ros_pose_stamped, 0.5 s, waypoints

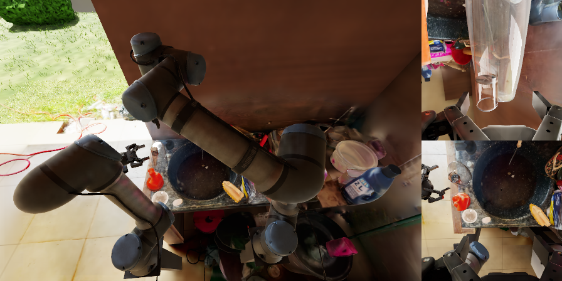R 378 105 492, 0 0 -100, 1 -100 0, 88. L 494 314 180, 41 -90 -13, 91 40 6, 87. Camera -88 -27 972, 62 -3 -78, -7 -100 -2
right_pose: {position: {x: 0.3784, y: 0.1051, z: 0.4924}, orientation: {x: 1.000, y: 0.003, z: 0.001, w: 0.000}}
right_gripper: {position: 0.0876}
left_pose: {position: {x: 0.4939, y: 0.3136, z: 0.1804}, orientation: {x: 0.426, y: 0.621, z: -0.342, w: 0.562}}
left_gripper: {position: 0.0875}

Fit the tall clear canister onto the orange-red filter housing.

right_pose: {position: {x: 0.3785, y: 0.1051, z: 0.4924}, orientation: {x: 1.000, y: 0.002, z: 0.000, w: 0.000}}
left_pose: {position: {x: 0.5182, y: 0.2542, z: 0.1640}, orientation: {x: 0.428, y: 0.625, z: -0.335, w: 0.561}}
